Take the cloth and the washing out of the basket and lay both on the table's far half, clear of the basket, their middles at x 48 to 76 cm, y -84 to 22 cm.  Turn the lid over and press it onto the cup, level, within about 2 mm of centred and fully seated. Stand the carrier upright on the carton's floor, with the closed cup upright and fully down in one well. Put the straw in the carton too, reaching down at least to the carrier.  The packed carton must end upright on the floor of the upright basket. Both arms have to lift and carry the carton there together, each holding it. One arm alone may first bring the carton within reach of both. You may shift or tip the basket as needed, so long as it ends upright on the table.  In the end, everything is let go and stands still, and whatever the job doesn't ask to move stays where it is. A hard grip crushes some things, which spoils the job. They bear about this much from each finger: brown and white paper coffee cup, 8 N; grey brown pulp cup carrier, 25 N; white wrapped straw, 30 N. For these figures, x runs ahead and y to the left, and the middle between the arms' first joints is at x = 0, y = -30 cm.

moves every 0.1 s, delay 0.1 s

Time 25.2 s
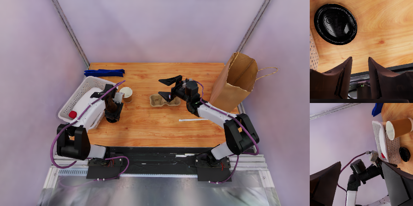C559 R506676385428518567498596472083 L440717354508598519596497474031

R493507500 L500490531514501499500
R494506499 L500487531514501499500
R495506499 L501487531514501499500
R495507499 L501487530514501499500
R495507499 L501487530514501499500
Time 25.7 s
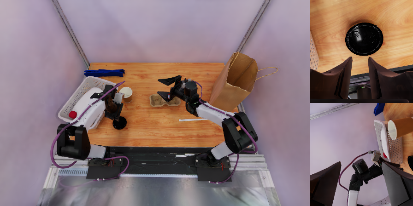C559 R505676385427517567496596472083 L440718354508598520596497474031

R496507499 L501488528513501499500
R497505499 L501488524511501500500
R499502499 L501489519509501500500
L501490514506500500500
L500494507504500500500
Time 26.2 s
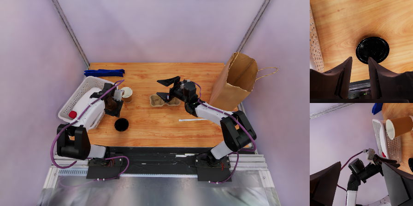C559 R504678385427517566497596471083 L440716360510595529596499472031

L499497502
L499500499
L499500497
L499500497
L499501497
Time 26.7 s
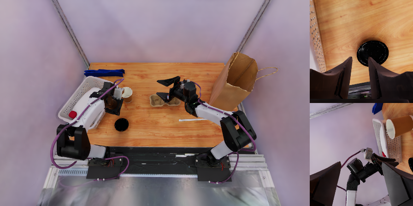C559 R504678385426517566496596471083 L440715362510594532596499472031

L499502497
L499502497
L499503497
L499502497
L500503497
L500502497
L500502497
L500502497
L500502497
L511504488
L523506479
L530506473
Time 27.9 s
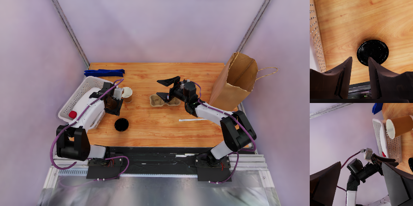C559 R504678385426517566496596471083 L441715361510594531596499472031

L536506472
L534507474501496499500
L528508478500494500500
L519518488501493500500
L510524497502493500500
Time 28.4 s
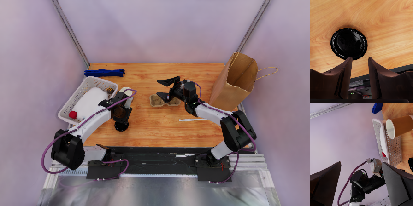C559 R504678385426517566496596471083 L454718349511595529594499467031

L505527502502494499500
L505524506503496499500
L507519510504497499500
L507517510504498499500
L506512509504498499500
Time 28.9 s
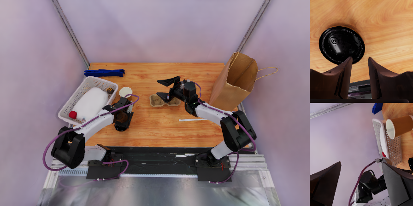C559 R504678385426517566496596471083 L454727346509596528596500471031

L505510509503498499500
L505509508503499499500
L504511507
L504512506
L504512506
